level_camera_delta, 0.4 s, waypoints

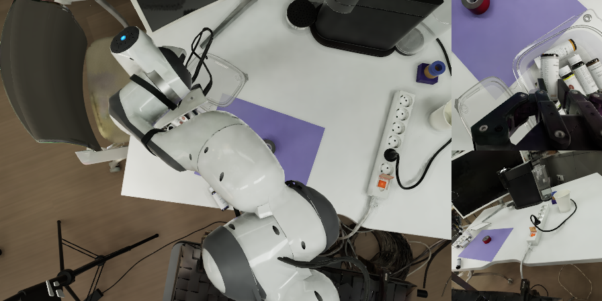R -105 1057 212, 30 92 -25, -88 16 -44, 21. Camera 1159, -1 99 10, 100 1 0

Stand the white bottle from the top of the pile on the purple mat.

R512482487509477531479
